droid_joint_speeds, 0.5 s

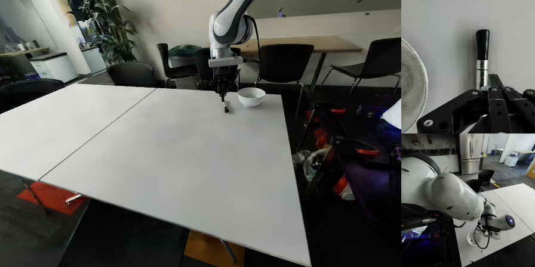R joints -41 50 19 -99 -5 134 48, 566 -207 43, -11 27 -96, 95 30 -2, 0. Camera 450 502 391, 26 -75 -61, -96 -27 -7

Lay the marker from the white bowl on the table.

[0.34, -0.17, -0.28, -0.31, -0.41, 0.41, 0.53, 0.66]
